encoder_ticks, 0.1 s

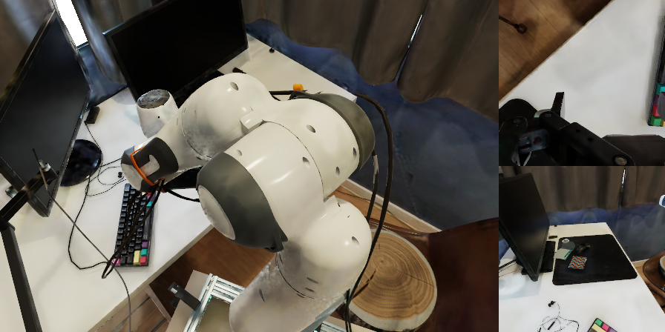R joints 53 -5 7 -146 -1 141 35, 386 -227 189, 0 0 -100, 90 44 0, 88. Camera 0 207 1044, 22 -55 -81, -93 -36 -1
2647,1994,2124,388,2041,3657,2444,88

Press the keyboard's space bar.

2647,1997,2123,391,2040,3659,2445,88
